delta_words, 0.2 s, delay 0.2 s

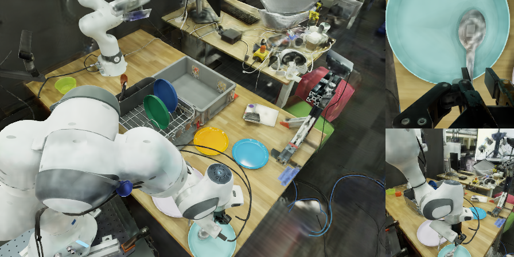R 77 967 358, 0 100 0, -75 0 66, 26. Camera 1048, 0 77 64, 100 0 0

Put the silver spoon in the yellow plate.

R down 45 near 1 tipaway 0 open 1
